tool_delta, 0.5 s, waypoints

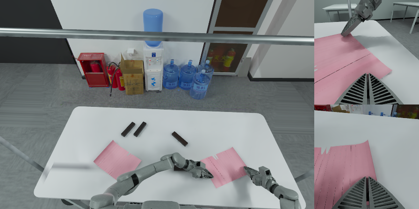R 664 1214 450, -20 66 73, 96 0 26, 2. L 402 1222 390, 83 53 -17, -20 1 -98, 1. Camera 1239, 1 75 66, 100 -1 0

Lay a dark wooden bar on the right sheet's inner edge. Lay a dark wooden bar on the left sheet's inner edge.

R531472470503502497504 L497483429509499494507
